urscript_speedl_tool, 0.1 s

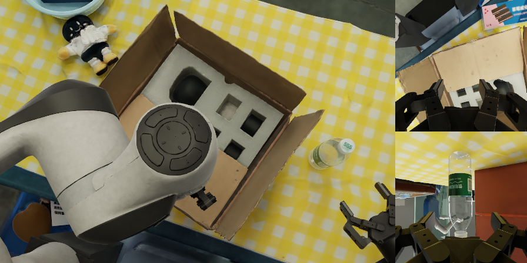R 364 945 50, -44 31 84, -89 -1 -46, 85. L -22 709 71, 0 100 0, -61 0 80, 55. Camera 1102, 0 98 20, 100 0 0

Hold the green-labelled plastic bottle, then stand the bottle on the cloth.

speedl(in_tool([0.003, 0.000, -0.003, 0.00, 0.00, 0.00]), a=5) # right
rq_move(1) # right
speedl(in_tool([0.000, 0.000, 0.000, 0.00, 0.03, 0.00]), a=5) # left
rq_move(91) # left
